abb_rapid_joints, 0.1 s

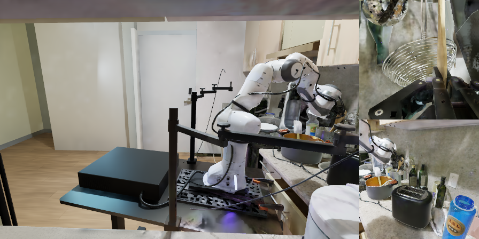R joints 35 29 -3 -93 -85 175 96, 677 490 433, 77 35 -54, -35 93 11, 6. Camera -57 -921 687, -23 94 -23, 97 24 0
MoveAbsJ [34.7,28.7,-3.5,-92.7,-84.7,174.8,95.7], vmax, fine, tool0;
g_MoveTo 5.9;

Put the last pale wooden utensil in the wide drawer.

MoveAbsJ [37.8,21.4,-6.0,-94.8,-103.1,172.0,112.2], vmax, fine, tool0;
g_MoveTo 0.0;
